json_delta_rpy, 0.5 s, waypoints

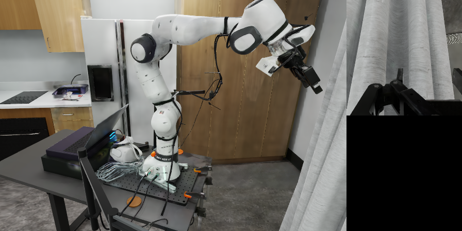R 562 -100 582, 63 14 -76, -22 98 0, 72. Camera 349 -938 769, -30 88 -37, 95 32 0

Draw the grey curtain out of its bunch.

{"arm": {"position": {"x": 50.0, "y": 9.8, "z": -1.3}, "rotation": {"roll": -0.2, "pitch": 0.3, "yaw": -0.2}}}
